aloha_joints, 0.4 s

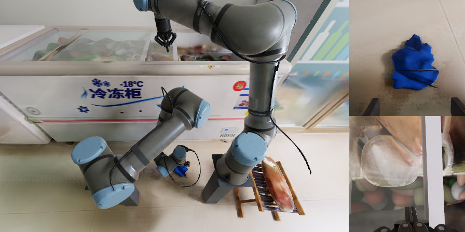R joints -46 -111 -63 -95 79 43, 600 14 889, 17 -14 -98, 0 -99 14, 0. L joints -139 -168 -126 34 97 -31, 185 -70 201, 23 -7 -97, -31 -95 0, 88. Camera -263 -4 1220, 68 -2 -73, -2 -100 1
[-2.431, -2.933, -2.202, 0.602, 1.701, -0.541, 1.00, -0.811, -1.945, -1.097, -1.653, 1.376, 0.752, 0.00]

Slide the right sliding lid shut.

[-2.431, -2.933, -2.202, 0.602, 1.701, -0.541, 1.00, -0.839, -1.908, -1.225, -1.557, 1.377, 0.723, 0.01]
